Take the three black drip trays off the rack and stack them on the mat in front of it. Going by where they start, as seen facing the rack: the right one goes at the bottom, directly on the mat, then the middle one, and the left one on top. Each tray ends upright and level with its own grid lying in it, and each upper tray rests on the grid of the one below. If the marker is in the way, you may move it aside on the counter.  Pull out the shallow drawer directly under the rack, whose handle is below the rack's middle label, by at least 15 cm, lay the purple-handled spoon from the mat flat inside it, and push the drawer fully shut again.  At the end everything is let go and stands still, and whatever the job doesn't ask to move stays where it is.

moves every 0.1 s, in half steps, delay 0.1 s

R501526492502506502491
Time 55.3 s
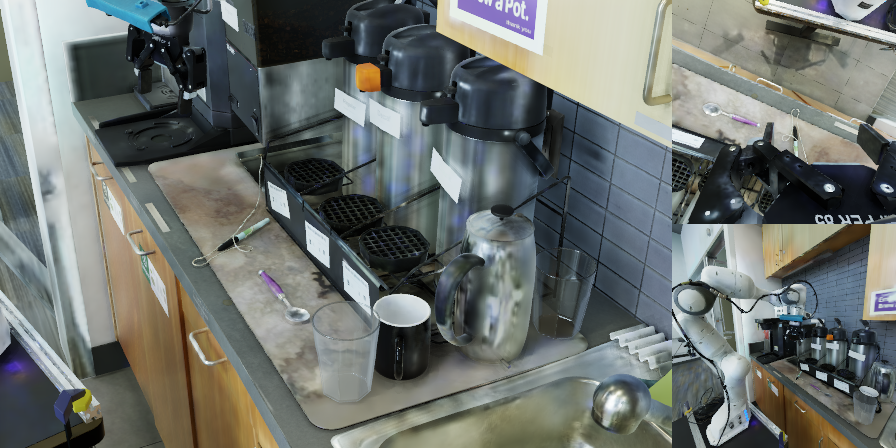C529 R436622569487599500423490563086e333557529

R502554484505510505491
R506598471511518508472
R507620465513524508480
R508630460513524508463
R507626465513524508473
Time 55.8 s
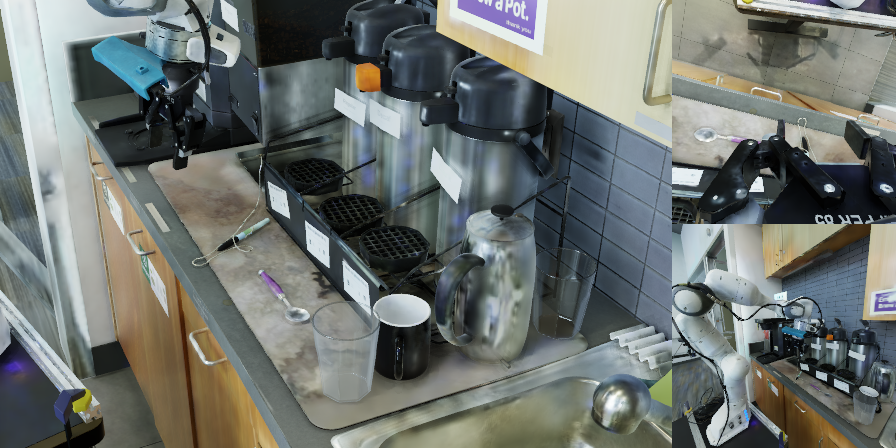C529 R436643562481598510435480573061e335556529

R509622466514524510463
R508624462514524510472
R507628467515524508467
R505628469519522505476
R500628476524520500480
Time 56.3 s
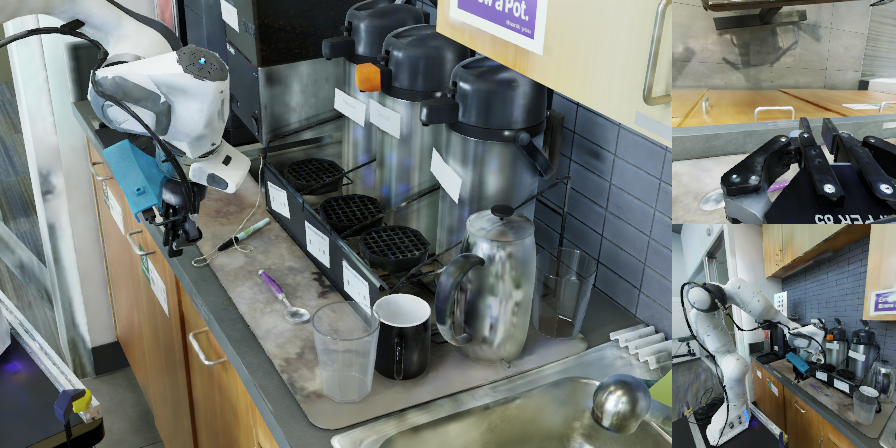C529 R437676552477593528456465583015e350554535

R499628480526520496489
R499624492527518490500
R502578498517510491500
R504570501517510489500
R507544503515508490500
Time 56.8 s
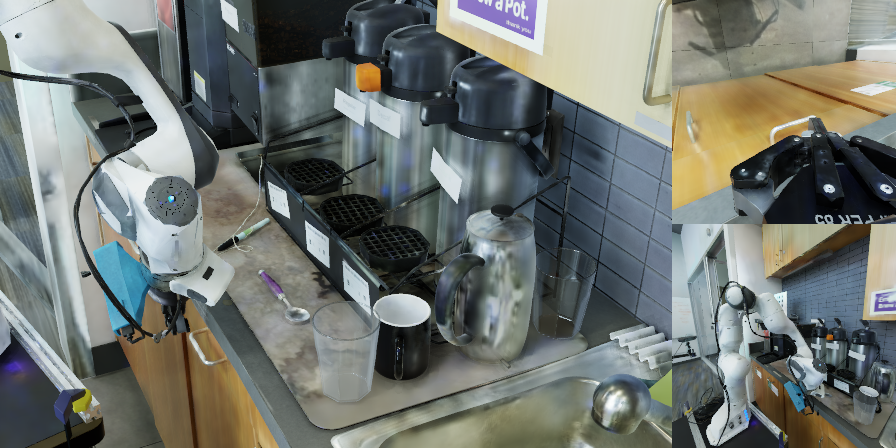C529 R435705548486586549467450580000e376556549

R504558516513506466500
R520552550513502441500
R515552556511506429500
R515550548509504430500
R522536541507502442500
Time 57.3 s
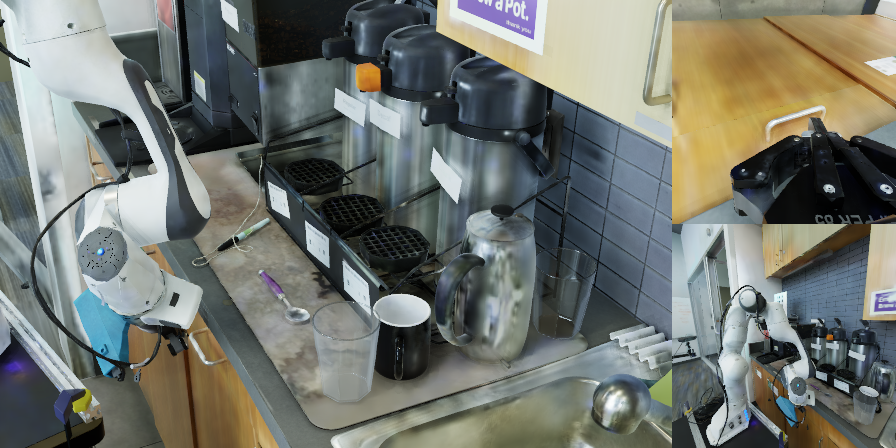C529 R437717556519578559451455575000e386561554

R513528530504502457500e545526517
R506516511501502480500
R507500503
R504496499
hold
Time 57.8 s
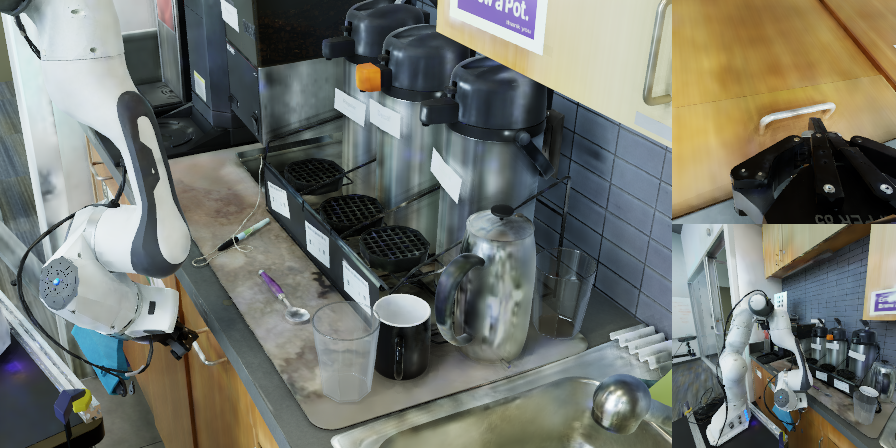C529 R440721561538570561442466574000e393565557

hold
hold
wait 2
R507504507
R514510514
R521518521
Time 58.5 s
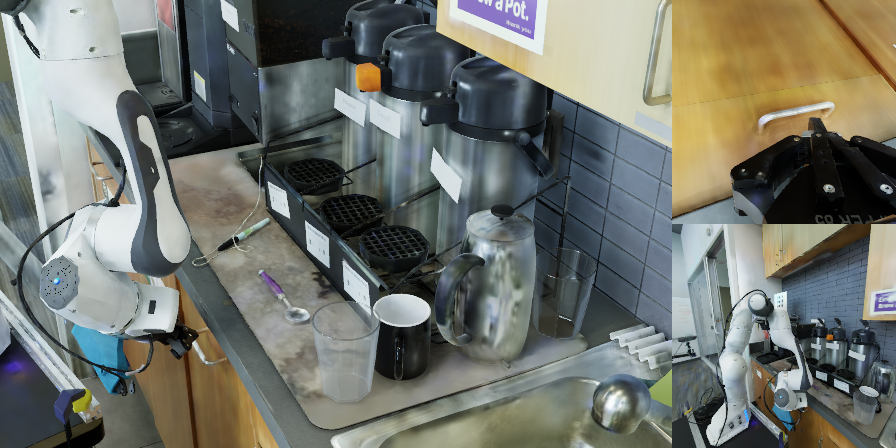C529 R440721562538570561442466574000e393565558

R520526523
R517524522
R512520514
R494514499495502507500
R476510489492502515500
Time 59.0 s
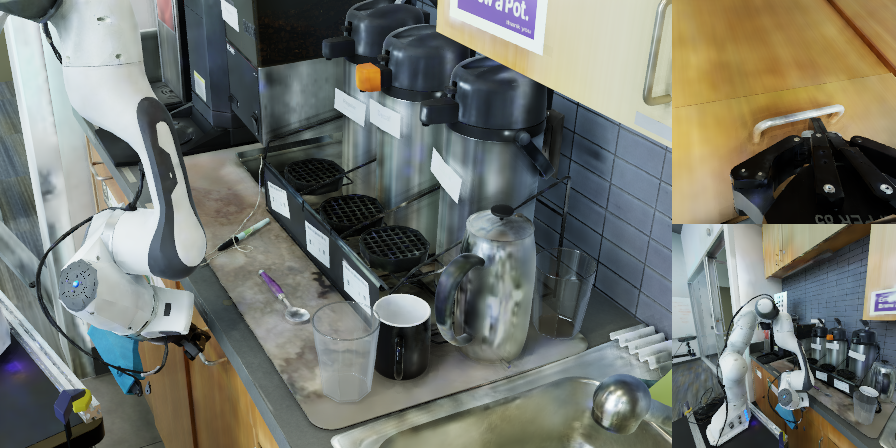C529 R444726566537570561443466574000e397568562

R454508479484500531500
R434512468478498544500
R415512458475498546500
R408512455478498542500
R404506454489500524500
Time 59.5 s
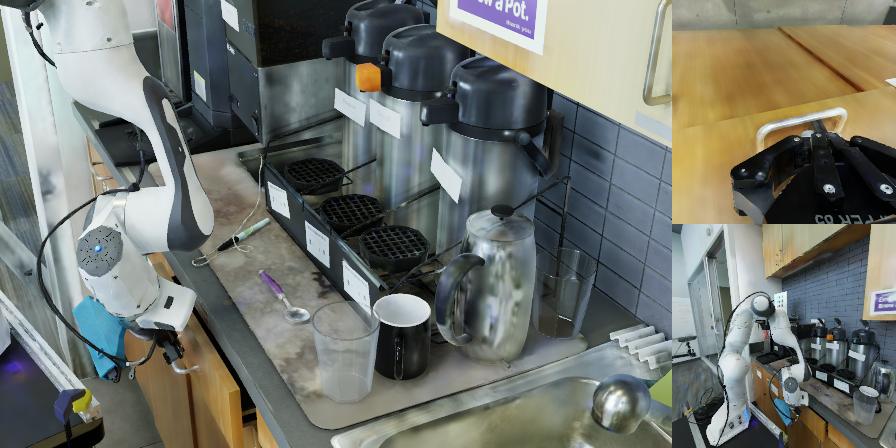C529 R431728559513587548454462581000e392565563

R402502452496500511500
R408500455499500504500
R415500458497498507500
R445502470
R467502481
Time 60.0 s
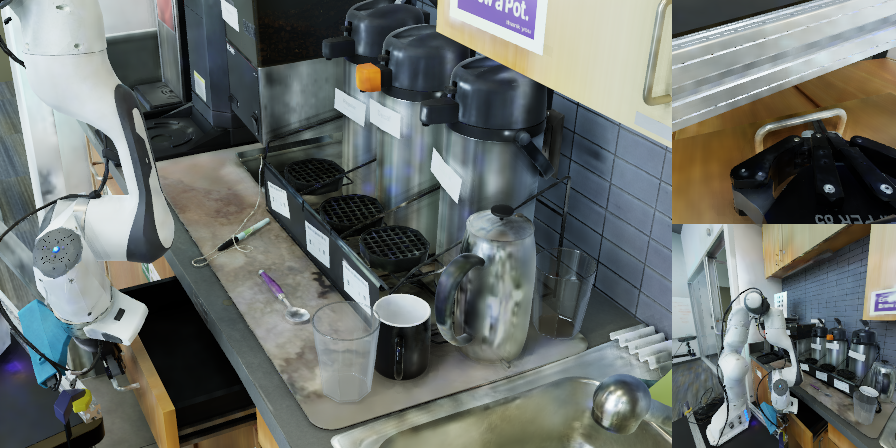C529 R409729549504590544458462582000e388562558

R489500494
hold
hold
hold
R497488494
R498476488
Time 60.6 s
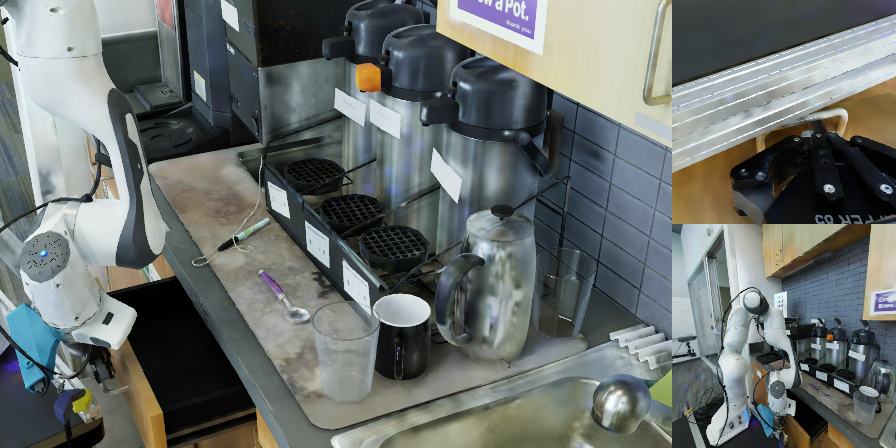C529 R406728547503590544458461582000e386561555

R500442474503504518500
R504418463507508535500
R523392462508518551514e349468386
R532372461506530564500e369480409
R560366483494550555512e350488418
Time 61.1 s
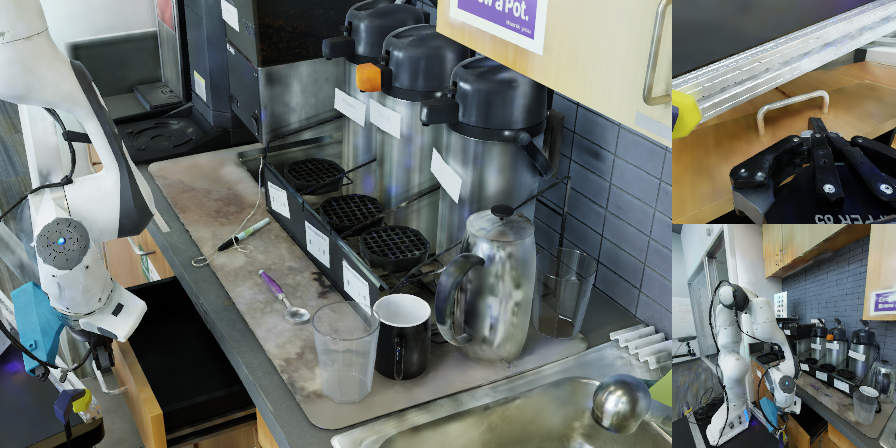C529 R408716544493587549469451582005e369555543

R588364505478566544500e343496437
R610370532468580531508e350500458
R627376549461590524509e376502485
R647394560456598517512e431498513
R663410570455602513500e484494539
